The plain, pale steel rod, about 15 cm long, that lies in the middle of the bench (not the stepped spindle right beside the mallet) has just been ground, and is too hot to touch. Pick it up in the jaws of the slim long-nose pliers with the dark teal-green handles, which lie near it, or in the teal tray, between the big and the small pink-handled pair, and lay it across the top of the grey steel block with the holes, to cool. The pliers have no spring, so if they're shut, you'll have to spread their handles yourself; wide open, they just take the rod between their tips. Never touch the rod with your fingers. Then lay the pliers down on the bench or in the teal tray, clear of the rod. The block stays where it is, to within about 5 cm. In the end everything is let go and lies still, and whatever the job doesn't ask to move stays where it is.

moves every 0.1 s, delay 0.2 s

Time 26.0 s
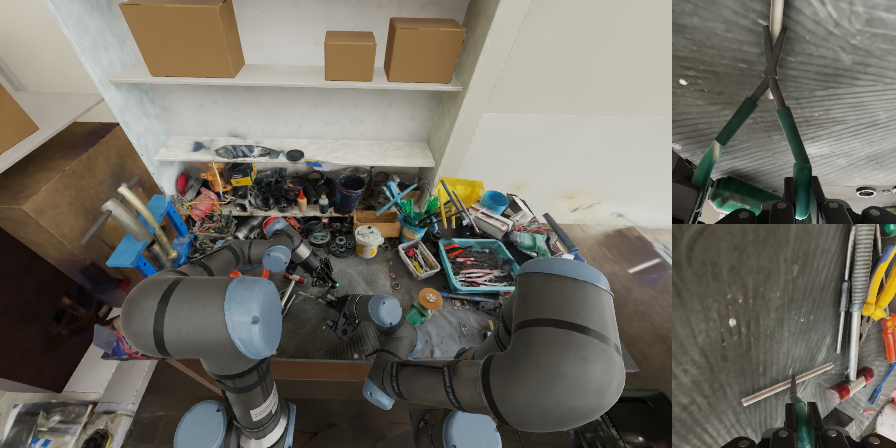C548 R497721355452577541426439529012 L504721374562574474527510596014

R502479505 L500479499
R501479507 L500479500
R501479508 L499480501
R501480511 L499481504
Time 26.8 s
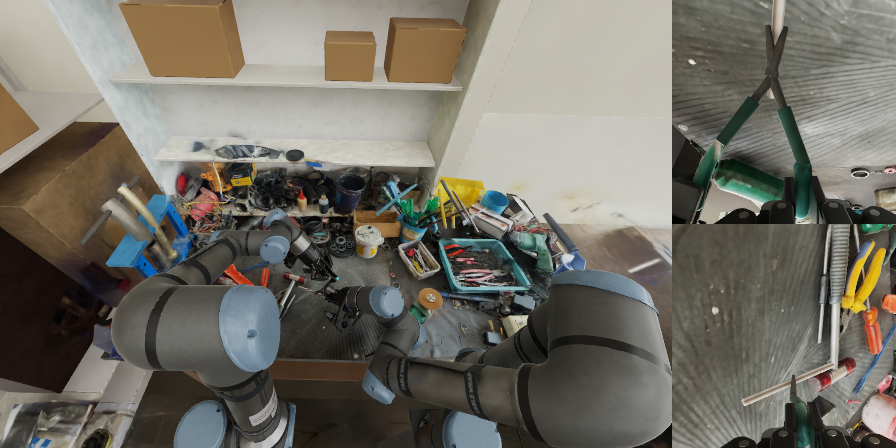C548 R497711358452577541426439529012 L504712376562574474527510596014

R501496505 L500497498
R502497504 L500498497
R502498504 L500499497
R502498503 L500499497
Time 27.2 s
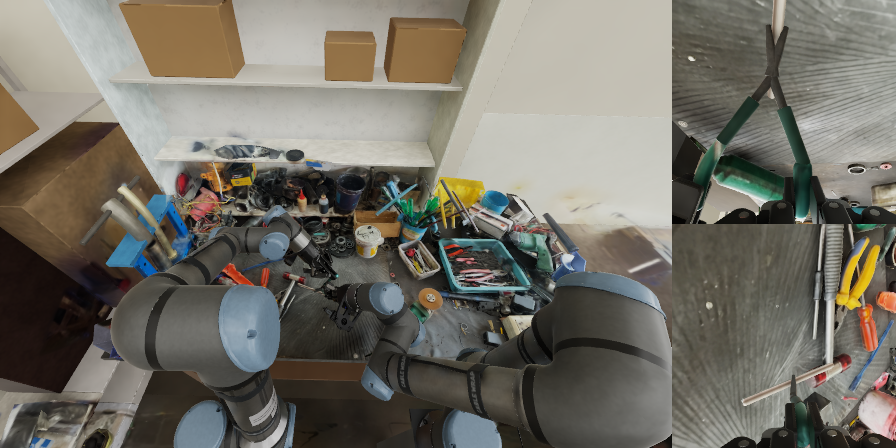C548 R497710358452577541426439529012 L504711377562574474527510596014

R502499503 L500499497
R502499503 L500499497
R502499503 L500500497
R502499503 L500500497
R502499503 L500500497
R502499503 L500500497
R502499503 L500500497
R502499503 L500500497
R501497509 L499498502
R500495514 L499496507
R500495519 L498496512
R499495522 L497496515
R499495524 L497497517
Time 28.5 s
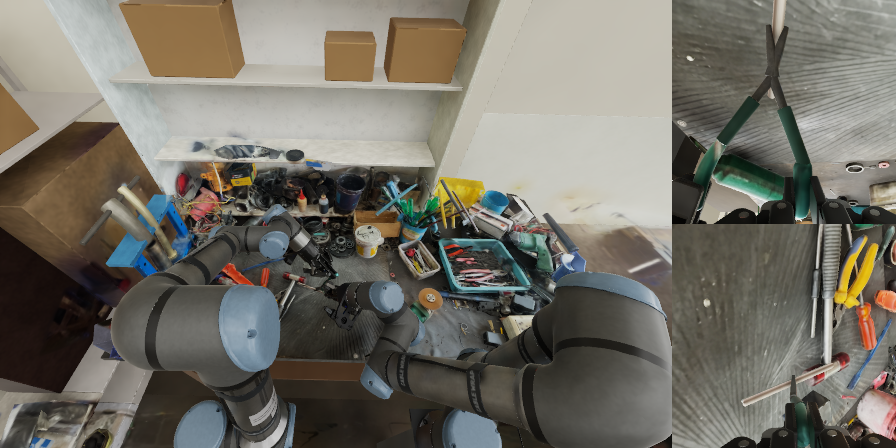C548 R496709360452577541426439529012 L504710378562574474527510596014

R499496525 L497497518
R499497526 L497498519
R499497526 L497498519
R499498526 L497499519
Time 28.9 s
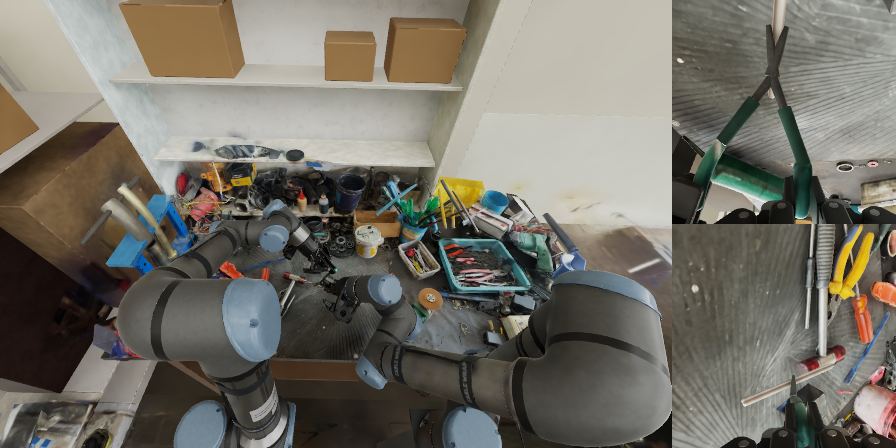C548 R496708365452577541426439529012 L503709383562574474527510596014

R499498526 L497499519
R499498526 L497500519
R499499526 L497500520
R499499526 L497501520
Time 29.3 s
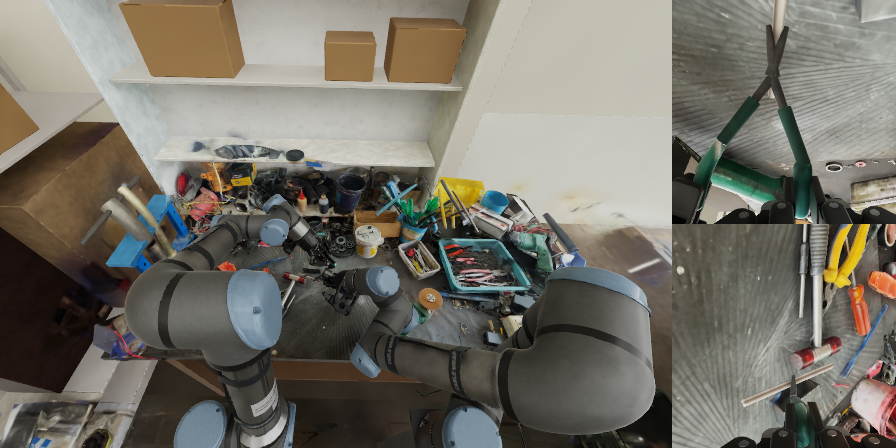C548 R495708370452577541426439529012 L502708389562574474527510596014

R499499527 L497501520
R499499527 L496501520
R499499526 L496501520
R499500526 L496501520
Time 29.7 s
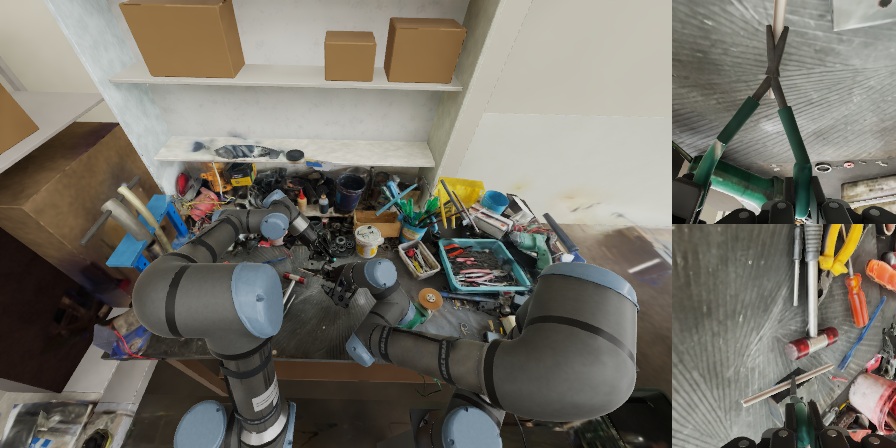C548 R494708376452577541426439529012 L502708394562574474527510596014

R499500526 L497501520
R499500526 L497501520
R499500526 L497501520
R499500526 L497502519
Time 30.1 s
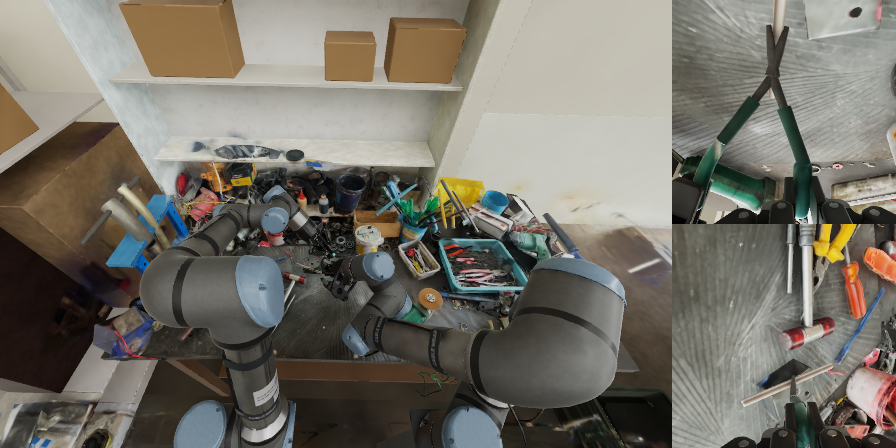C548 R493708381452577541426439529012 L501708399562574474527510596014

R499501526 L497502519
R499502525 L497504519
R499504525 L497505519
R500508522 L497510516
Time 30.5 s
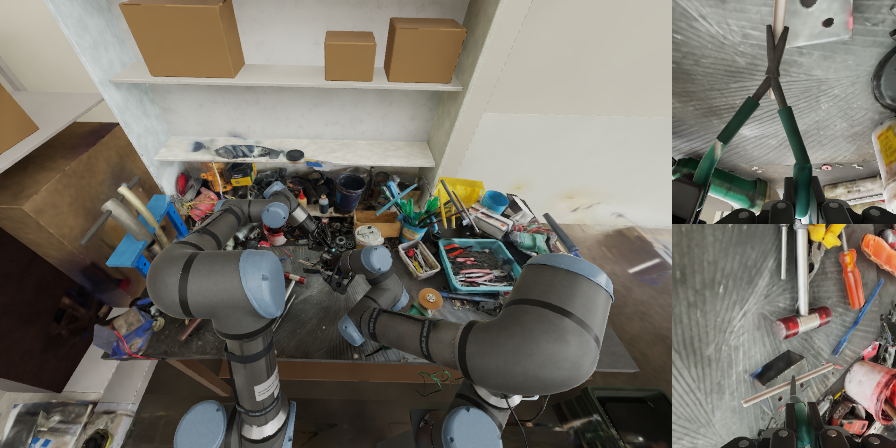C548 R493708386452577541426439529012 L500708405562574474527510596014

R500512519 L497514513
R501513514 L498514508
R502512510 L499513504
R502508507 L499510501
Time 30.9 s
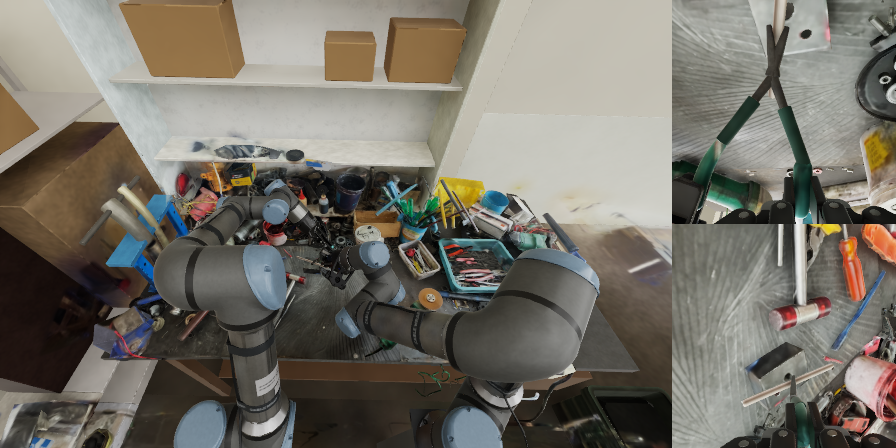C548 R492710391452577541426439529012 L499710409562574474527510596014

R502505505 L499507499
R502502503 L500504500
R501501501 L501503501
R501501499502502499490 L501503502498499501490
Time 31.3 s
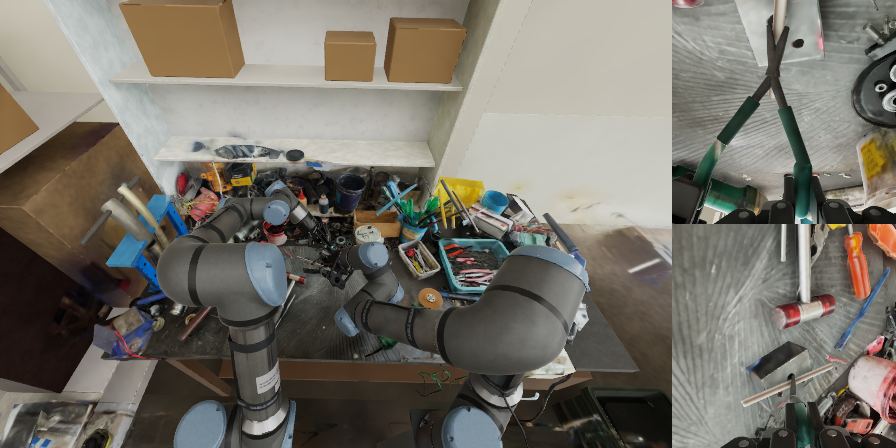C548 R492712392452577541426439529012 L499713410562574474527510596014

R500501498504503499490 L501503503497498502490
R499501497505504498490 L501503504496497502490
R498501497505505498490 L500503505495496502490
R498495498504504498490 L500497504496497502490
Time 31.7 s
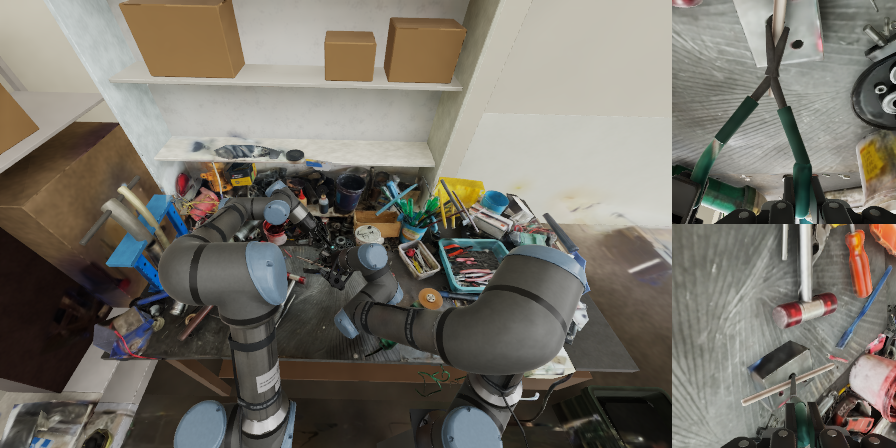C548 R492713392453577543426439529012 L500713411562574474526512596014

R499488499503503499490 L500490503497498501490
R499482500 L499485501
R500478500 L500481500
R501477500501501500530 L499479499
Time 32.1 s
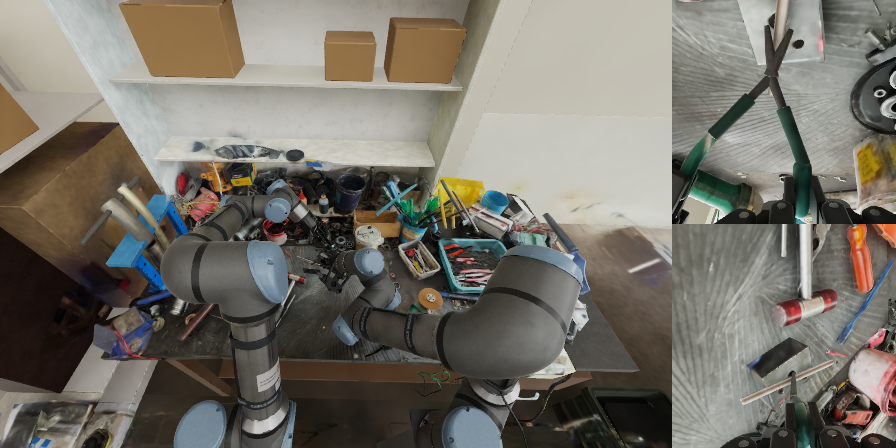C548 R491712391455576546426439529012 L500713412562574473524515596014

R501475500501501500530 L499478499
R502476498501501500530 L500480498
R502477496501500500530 L500481497
R502479494500500501522 L500484496
